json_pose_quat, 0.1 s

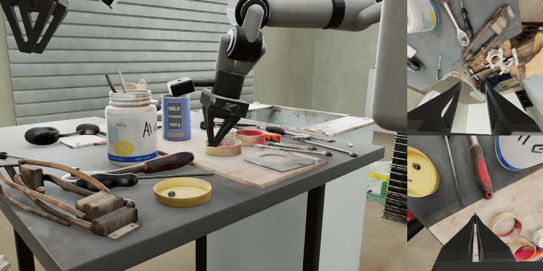R 351 58 60, 14 18 -97, 94 -33 8, 4. L 373 362 237, 7 16 -98, -90 43 0, 49. Camera -194 450 221, 81 -55 -22, -56 -83 0
{"right": {"position": [0.351, 0.058, 0.060], "rotation": [0.029, -0.808, -0.579, -0.111], "gripper": 0.004}, "left": {"position": [0.373, 0.362, 0.237], "rotation": [0.075, -0.532, 0.842, 0.050], "gripper": 0.049}}

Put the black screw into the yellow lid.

{"right": {"position": [0.289, 0.096, 0.067], "rotation": [0.059, -0.749, -0.650, -0.112], "gripper": 0.000}, "left": {"rotation": [0.075, -0.532, 0.842, 0.049], "gripper": 0.050}}
